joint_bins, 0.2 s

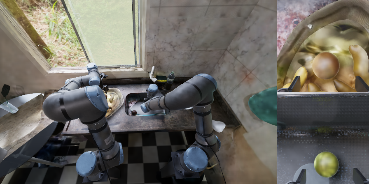R joints -57 -122 -115 -25 84 33, 571 -126 66, 17 -1 -99, 0 -100 1, 79. L joints -73 -109 -99 -62 90 31, 597 350 236, 0 0 -100, -26 -97 0, 88. Camera -100 15 1060, 64 -2 -77, -3 -100 -1

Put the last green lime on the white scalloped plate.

128 128 128 128 128 128 228 128 128 128 128 128 128 255
